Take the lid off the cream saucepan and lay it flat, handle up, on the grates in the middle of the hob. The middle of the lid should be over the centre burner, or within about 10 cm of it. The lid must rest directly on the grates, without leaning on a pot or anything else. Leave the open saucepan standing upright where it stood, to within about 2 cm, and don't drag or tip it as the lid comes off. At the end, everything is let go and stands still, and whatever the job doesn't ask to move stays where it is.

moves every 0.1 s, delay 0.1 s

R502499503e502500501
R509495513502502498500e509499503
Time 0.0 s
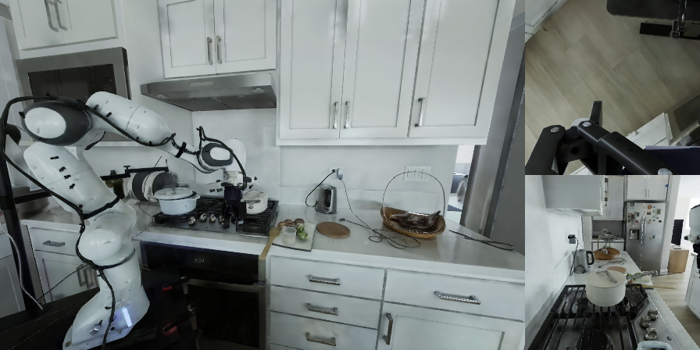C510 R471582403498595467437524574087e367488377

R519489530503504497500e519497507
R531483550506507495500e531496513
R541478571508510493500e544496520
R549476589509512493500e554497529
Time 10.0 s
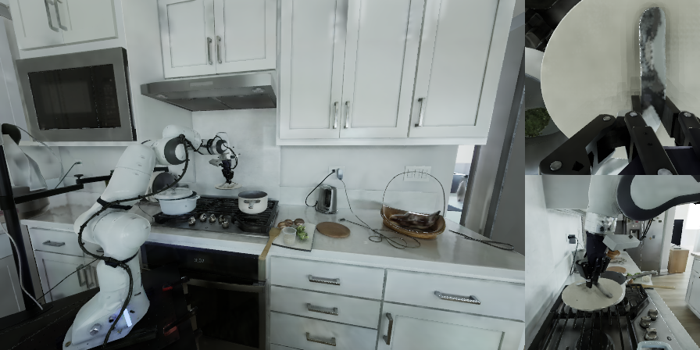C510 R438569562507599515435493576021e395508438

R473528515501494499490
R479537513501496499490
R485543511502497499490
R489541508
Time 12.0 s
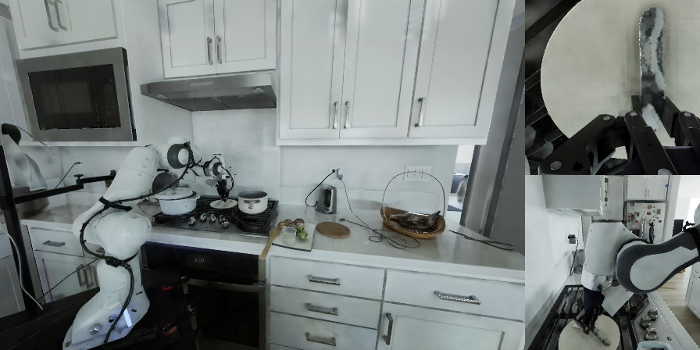C510 R428605567507599515430494571021e393513443

R498505502
R498504502
R497503501
R498502501
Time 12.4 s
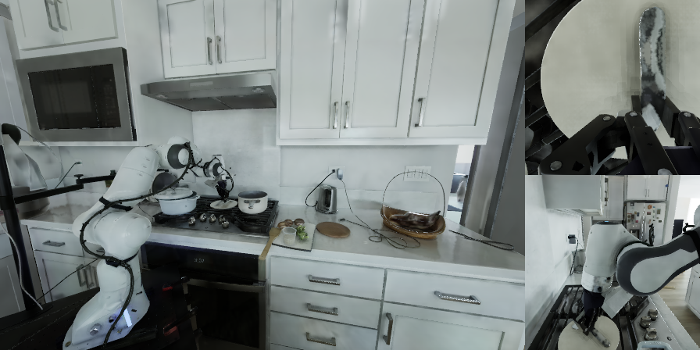C510 R428606567507598516430493571021e393513443

R498501500
hold
hold
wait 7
R500500498499500500532
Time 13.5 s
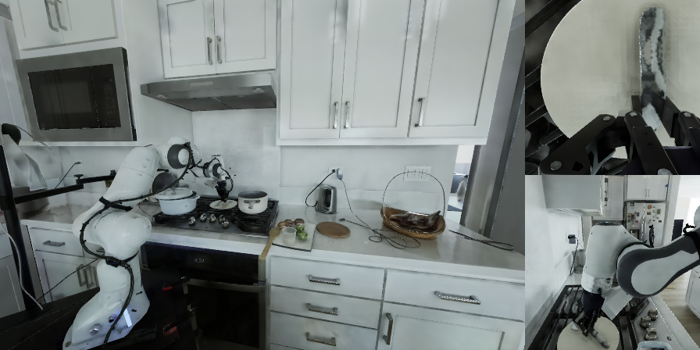C510 R428606567507598517430493571021e393513443

R500500498499500500532
R500499498499500500540
R500498498499500501540
R499489497499500501540
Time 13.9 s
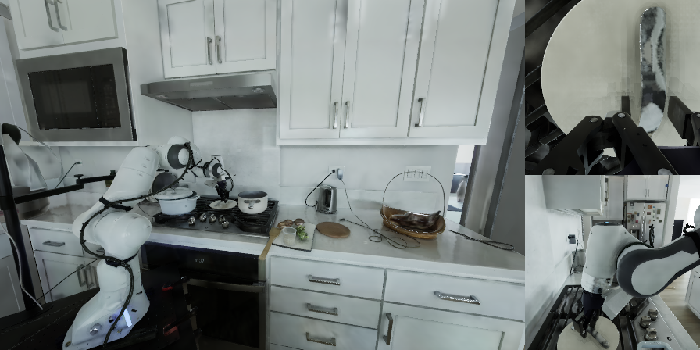C510 R428606567508598517430493571043e393513443

R498480495499500501538
R496461491499500501529
R495444487499500501519
R494437485498500501510
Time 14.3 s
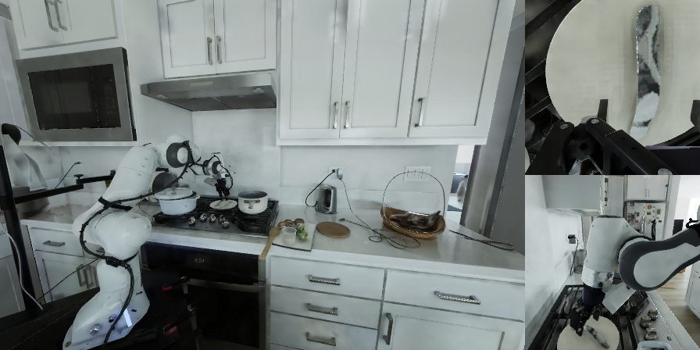C510 R428600567508598518430493571081e392511441

R494435485
R495456490
R497478495
R499496499
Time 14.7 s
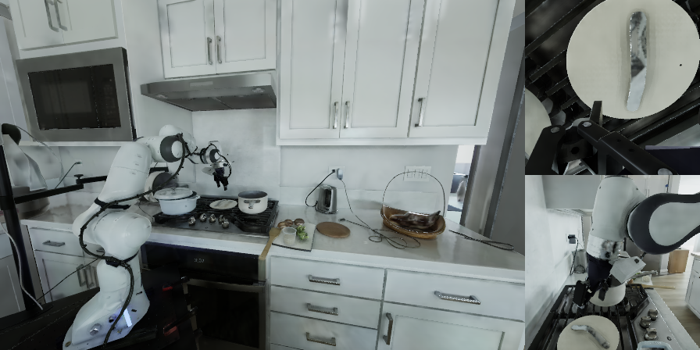C510 R426581563508598518430492571087e391505435

R500506501
R500507502
R500505503
R501501504
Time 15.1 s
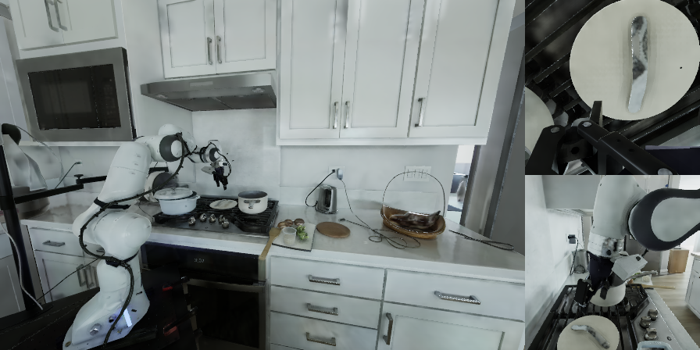C510 R426581562507598516430493571087e391505434

R501499504
R500497503
R500498502
hold
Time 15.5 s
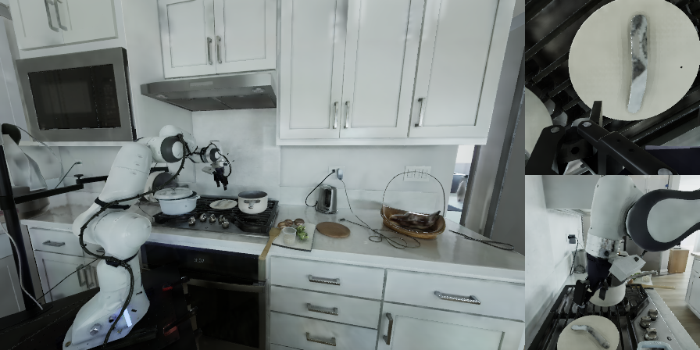C510 R426582563507598516430494571087e391506436

hold
hold
hold
hold
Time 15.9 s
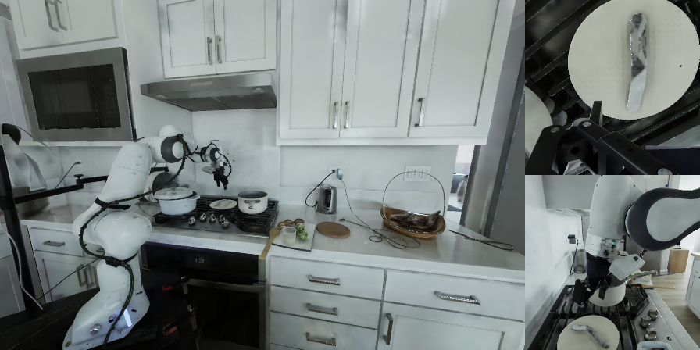C510 R426581563507598516430494571087e391506436

hold
hold
hold
hold
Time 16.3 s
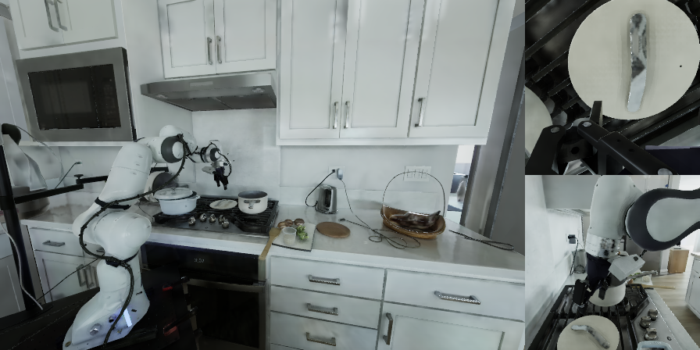C510 R426581563507598516430494571087e391506436

hold
hold
hold
hold
